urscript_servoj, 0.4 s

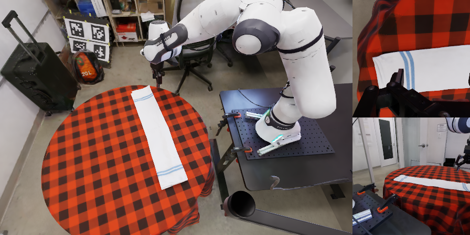R joints -17 39 -19 -98 31 134 -67, 588 -339 141, 12 14 -98, -24 96 11, 87. Camera 528 390 896, -4 -53 -84, -100 8 0
servoj([-0.2918, 0.6858, -0.3259, -1.7070, 0.5347, 2.3314, -1.1615])
rq_move(0)

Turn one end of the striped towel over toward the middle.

servoj([-0.4847, 1.1305, -0.2411, -1.0917, 0.5577, 2.1638, -1.1849])
